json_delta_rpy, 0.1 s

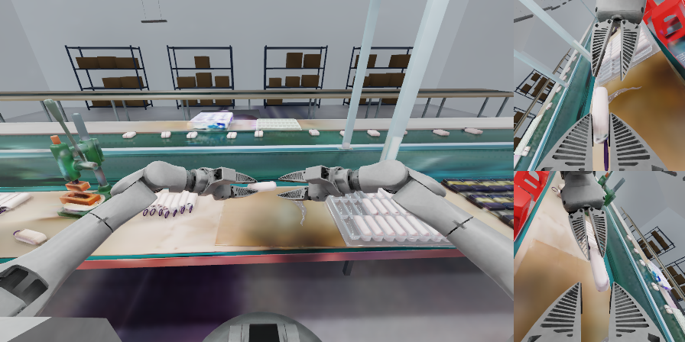R 382 -72 183, 55 72 -43, 72 -15 68, 50. L 403 30 173, 53 -74 -42, -70 -11 -70, 27. Base. Camera -242 23 571, 89 -1 -46, -1 -100 0

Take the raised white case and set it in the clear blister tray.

{"right": {"position": {"x": 5.7, "y": 6.1, "z": 0.6}, "rotation": {"roll": -1.1, "pitch": -1.6, "yaw": 2.5}, "grip": 0.43}, "left": {"position": {"x": -0.1, "y": -4.8, "z": 1.7}, "rotation": {"roll": 0.6, "pitch": -0.6, "yaw": -1.5}, "grip": 0.18}}
